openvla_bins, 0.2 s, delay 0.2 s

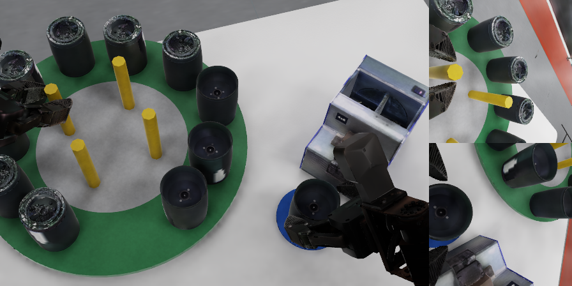R 150 92 837, -34 -9 94, 85 -45 26, 87. L -250 -71 866, 41 -23 88, 84 48 -27, 31. Camera 838, 0 -50 -87

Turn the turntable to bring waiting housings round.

128 128 128 128 128 128 234 128 129 128 128 126 127 27
